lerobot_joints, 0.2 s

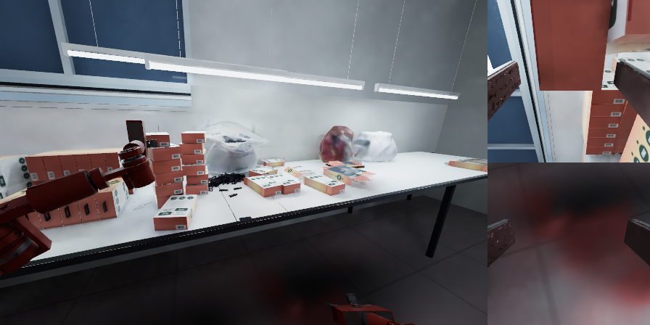R joints 113 -77 -86 -77 17 54 -8, 610 -399 -334, 74 1 -68, 1 -100 -1, 94. L joints -17 73 -4 -67 -15 78 15, 773 412 308, 90 43 0, 0 0 -100, 79. Torso joints 320. Base. Camera 91 1 383, 97 0 -23, 0 -100 1
{"right_j1.pos": 113.4, "right_j2.pos": -77.5, "right_j3.pos": -86.5, "right_j4.pos": -76.5, "right_j5.pos": 16.8, "right_j6.pos": 54.0, "right_j7.pos": -8.3, "right_grip.pos": 100, "left_j1.pos": -16.7, "left_j2.pos": 73.2, "left_j3.pos": -4.5, "left_j4.pos": -67.1, "left_j5.pos": -14.6, "left_j6.pos": 78.3, "left_j7.pos": 15.0, "left_grip.pos": 84, "t1.pos": 320.0, "forward.pos": 0.0, "left.pos": 0.0, "turn_left.pos": 0.0}

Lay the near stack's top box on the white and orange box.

{"right_j1.pos": 113.4, "right_j2.pos": -77.5, "right_j3.pos": -86.5, "right_j4.pos": -76.5, "right_j5.pos": 16.8, "right_j6.pos": 54.0, "right_j7.pos": -8.3, "right_grip.pos": 100, "left_j1.pos": -16.7, "left_j2.pos": 73.7, "left_j3.pos": -3.9, "left_j4.pos": -63.7, "left_j5.pos": -14.9, "left_j6.pos": 75.4, "left_j7.pos": 15.2, "left_grip.pos": 83, "t1.pos": 320.0, "forward.pos": 0.0, "left.pos": 0.0, "turn_left.pos": 0.0}
